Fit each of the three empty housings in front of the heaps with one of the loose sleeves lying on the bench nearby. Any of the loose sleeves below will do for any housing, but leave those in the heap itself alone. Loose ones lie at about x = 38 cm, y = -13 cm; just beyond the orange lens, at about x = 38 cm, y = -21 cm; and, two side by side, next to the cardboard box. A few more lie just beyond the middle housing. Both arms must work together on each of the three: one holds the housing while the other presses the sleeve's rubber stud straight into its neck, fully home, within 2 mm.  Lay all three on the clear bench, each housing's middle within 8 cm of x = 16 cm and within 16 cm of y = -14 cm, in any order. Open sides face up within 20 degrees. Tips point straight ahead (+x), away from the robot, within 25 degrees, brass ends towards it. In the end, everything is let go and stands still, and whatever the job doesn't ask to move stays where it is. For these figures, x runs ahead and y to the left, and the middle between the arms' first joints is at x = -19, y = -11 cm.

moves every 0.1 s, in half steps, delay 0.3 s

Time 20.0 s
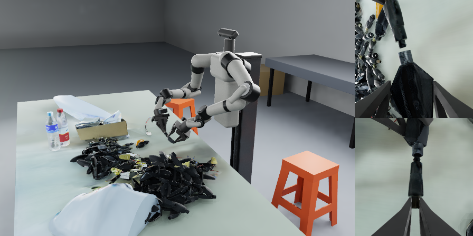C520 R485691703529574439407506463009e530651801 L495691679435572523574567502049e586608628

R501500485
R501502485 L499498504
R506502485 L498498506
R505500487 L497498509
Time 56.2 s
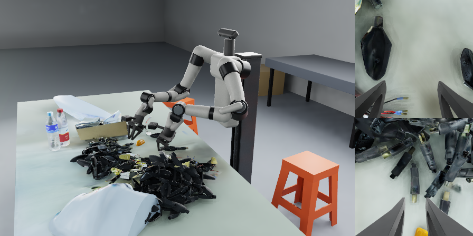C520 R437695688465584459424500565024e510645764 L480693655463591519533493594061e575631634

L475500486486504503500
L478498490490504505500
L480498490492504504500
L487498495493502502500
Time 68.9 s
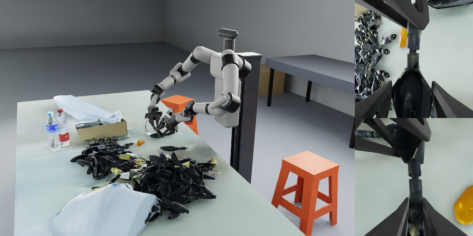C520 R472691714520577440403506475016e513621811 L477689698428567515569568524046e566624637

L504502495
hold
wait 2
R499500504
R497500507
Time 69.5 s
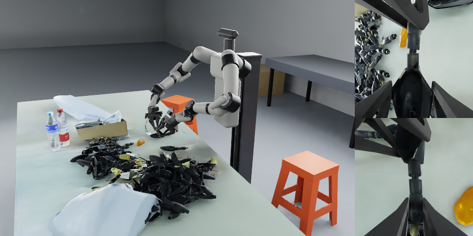C520 R472691714521577439403506474016e513621811 L477689698428567515569568524046e566624637

R497498509
R496500511
R495500509 L500504496
R496500505 L500504496
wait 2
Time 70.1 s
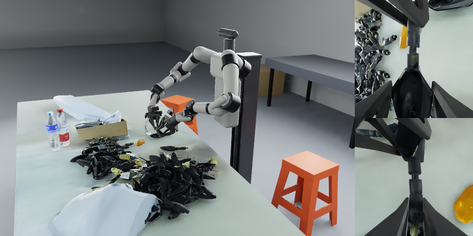C520 R472691715521577439404506474016e513621812 L477689699428567516569568524046e566623637

R497502501502498501490
hold
R500502496
R502504490
R501504492
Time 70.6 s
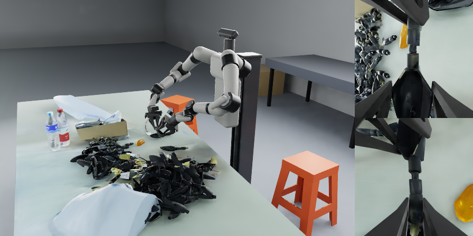C520 R472691716522577440404506474016e513620812 L477689699428567516569568524046e566623637

R503504493 L499500504
R504504489 L498500506
R506502489 L498498506
R506502489 L498496510
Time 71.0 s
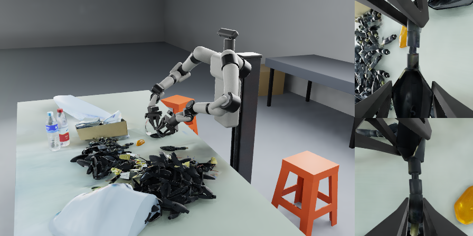C520 R472691715522577440404506473016e513621811 L477689698428567515569568524046e566623637

R506504489 L497496514
R507502486 L494496515
R510502485 L494496517
R509502486 L496496516
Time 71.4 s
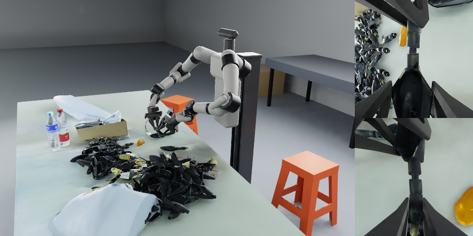C520 R472691714521577440404506474016e513621811 L477689698428568514569568525046e566624637

R511500489 L498496512
R511500489 L498496512
R511500489 L498496512
R511500489 L498496512
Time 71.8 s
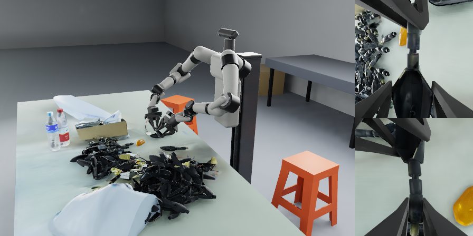C520 R471692714520578441403506475016e513622810 L477690698428568513569568525046e566624637

R507500492 L498496510
R507498494 L499496508
R507498494 L499496508
R505498493 L499496508
R505498493 L499496508
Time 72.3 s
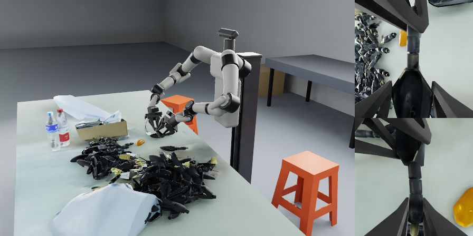C520 R472692713520578441404506474016e513622810 L477690698428568514569568524046e566624638

R505498493 L497496507
R505498493 L499496508
R505498493 L499496508
R507498494 L499496508
R507498494 L499496508
R505498493 L499496508
R503496497 L500496504
R501498503 L500496500
R501498503 L502496501
R500496506 L503496497
R497496509 L505496493
R496498511 L505498491
R494498511 L503500491
R495500509 L503502493
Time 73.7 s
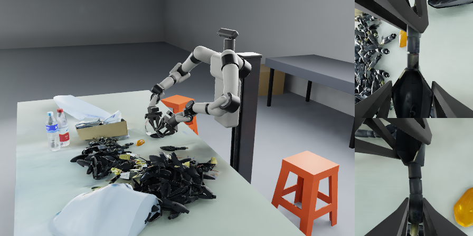C520 R472691714521578441404506474016e513622810 L477689698428568515569568524046e566624637

R495500509 L503502493
R495500509 L503502491
R495500509 L503502491
R496500505 L502500494
R496500505 L502500494
R496500505 L502502494
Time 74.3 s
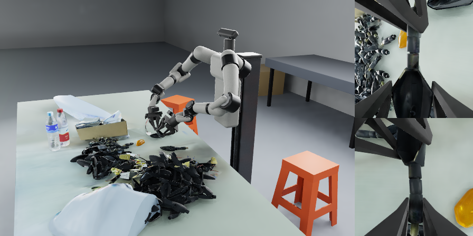C520 R472691714522577440404506473016e513621810 L477689698428567516569568524046e566624637

R494500504 L500502496
R494500504 L500502496
R494500504 L500502496
R495500502 L500502496
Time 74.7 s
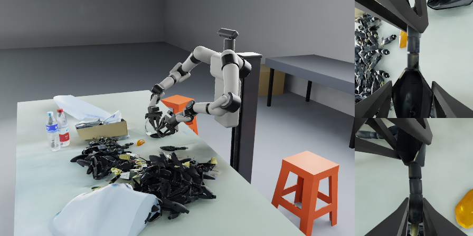C520 R472691714522577440404506473016e513621811 L477689699428567516569568524046e566623637

R497500503
R497500503
R497500503
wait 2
R499500497 L500500500500500500525
R501502496 L499500502500500500525
R501500496 L501498503500500500523
R504502495 L503496503500500500506
R503502497 L512488496
R503502497 L522478493
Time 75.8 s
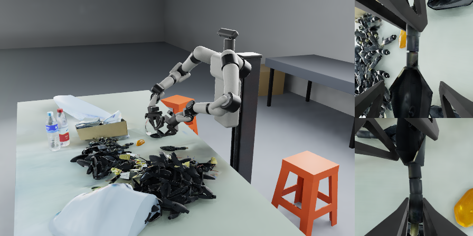C520 R472691714522577440404506473016e513621811 L477689698428567516569568524066e567623637

R506502496499504497490 L536468484
R510504495498510493490 L547464471
R521506495497522486490 L540470472
R527506497497530484490 L529478479
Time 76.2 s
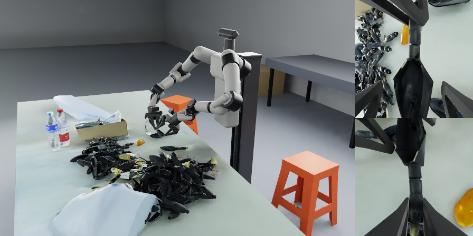C520 R472691714521577440404506473016e513621811 L480686697427567515569569525069e569620635

R528508500498532482490 L514488497
R528508500497534480490 L507494505
R529508498497534480490 L502498507
R530510499499532480490 L502498507
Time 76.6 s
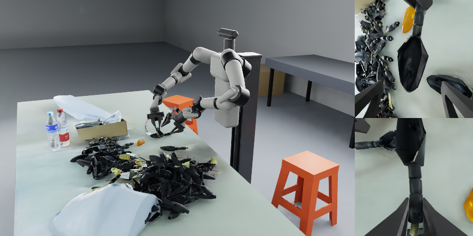C520 R475692714517575436402514490016e515623812 L487681691427567514569569524069e575613631

R530510499499532480490 L501498509
R528508500497534480490e526528510 L501498509
R530508499497534480490e530528511 L499498508
R535512498497534480490 L500498506
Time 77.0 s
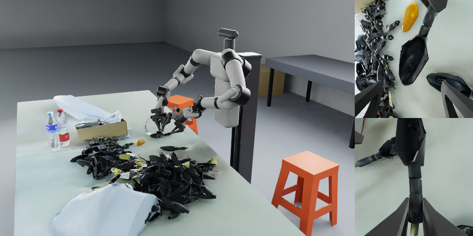C520 R480694713511572431405527513016e518626814 L488681690427567514569569524069e576612630

R537514499496534482490
R530512500495534485490
R530512499492536486490
R529512498492536486490
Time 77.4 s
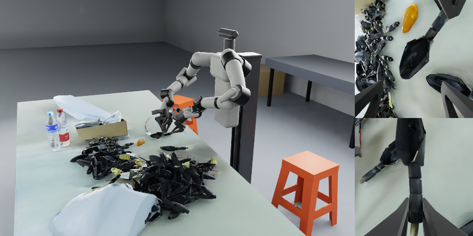C520 R485695713502569428415540536016e524631816 L488681691428567514569569524069e576612631

R530512499494536487490
R529510498494538487490
R531510497492538486490e528512506
R529512496493536485490e524510505
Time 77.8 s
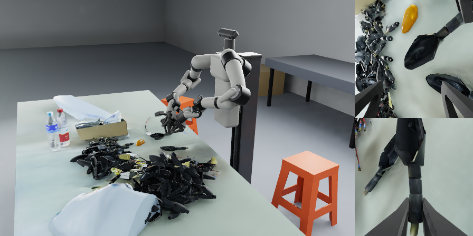C520 R490698714489567427431548554016e530635818 L488681691428567515569569524069e576612631

R533512497493534485490
R529508498492536486490
R524516505499534487490e370380454
R490510515503538497490e377392439
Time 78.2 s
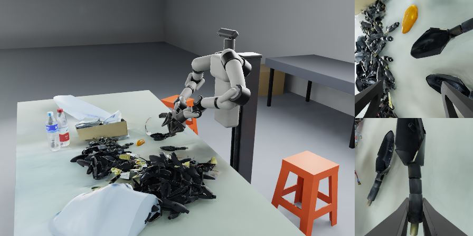C520 R495701713476565428452557567016e534636819 L488681691428567515569569524069e576612631

R479502516503530503490e416426450
R485506512503518503490e455464466 Le494492500
R480504503501510503490 Le494492500
R491506495498508499490
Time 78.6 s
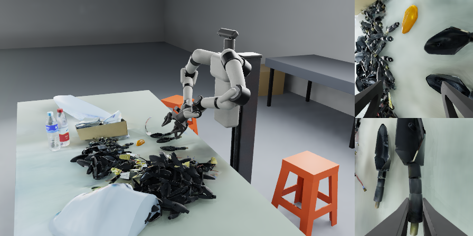C520 R502704713469565431473563572016e522625814 L488681691428567515569569524069e576612631

R499512497499508497490 L498500495
R502514501500506496490 L500502496
R504512501500506496490
R504514501499506497490e490500486
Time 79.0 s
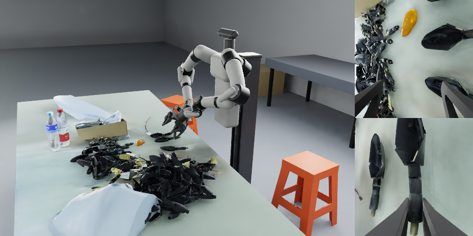C520 R499705714463565434477563575016e517621810 L488680693428567516569568524069e575612631

R504512501e487496484
R501504496498500499514
R498502499501502498510
R502502501501500498509
